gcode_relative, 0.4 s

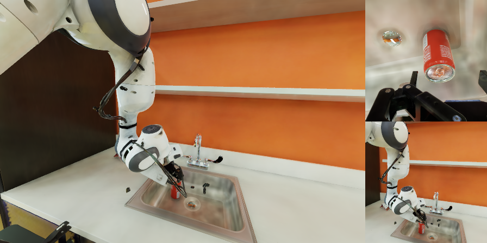R 557 -143 16, 46 -11 -88, 24 97 1, 86. Camera 18 -328 420, 95 26 -16, 27 -96 5

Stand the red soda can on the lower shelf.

G91 G1 X16.5 Y-5.1 Z-31.0 A0.0 B0.2 C0.0 S85.7
